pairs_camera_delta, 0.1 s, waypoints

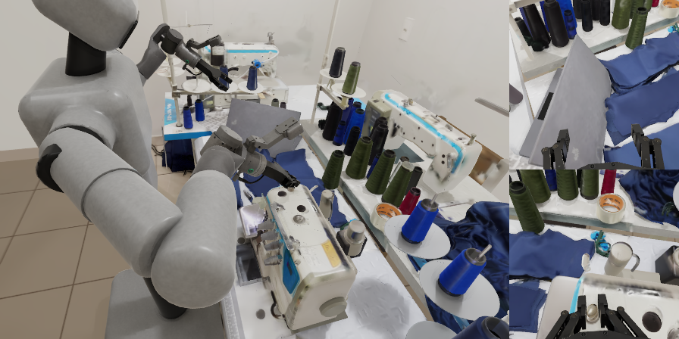R 108 31 772, 70 32 64, 42 54 -73, 13. L -109 -340 1138, 80 54 28, -14 61 -78, 72. Camera 786, 0 -76 -65

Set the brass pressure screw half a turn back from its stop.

R: position x=+1 y=+3 z=-4 rotation rx=+0.2 ry=-8.0 rz=-5.3 grip=-13
